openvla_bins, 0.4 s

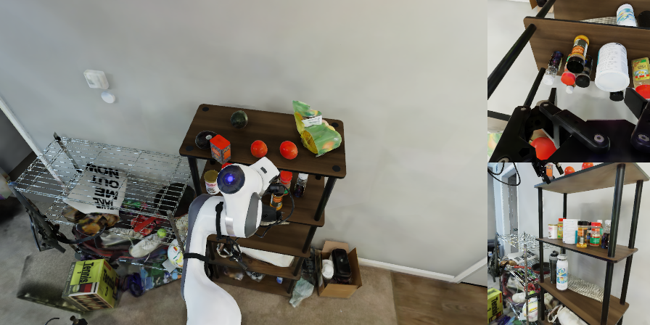R 72 93 978, 30 16 94, -95 0 30, 88. Camera 1469, 0 -65 -76

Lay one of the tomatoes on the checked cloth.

113 71 106 176 114 140 255
